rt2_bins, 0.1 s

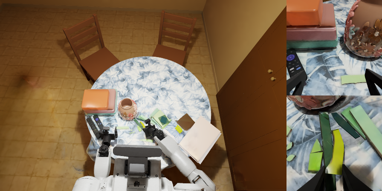R 480 -28 25, 49 52 -70, 57 -80 -20, 24. L 440 244 126, 92 -1 -40, 0 -100 1, 89. Camera 26 -16 1401, 49 1 -87, 3 -100 1

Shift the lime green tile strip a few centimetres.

0 132 131 127 122 123 136 203 128 128 128 128 128 128 3
